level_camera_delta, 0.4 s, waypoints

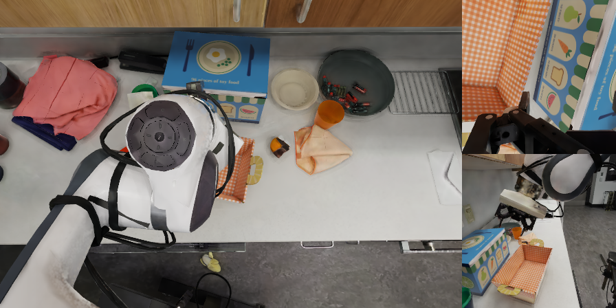R -56 549 264, 4 87 48, -11 -48 87, 88. Camera 795, 0 95 30, 100 -1 0

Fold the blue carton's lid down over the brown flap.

R499500481498505502500
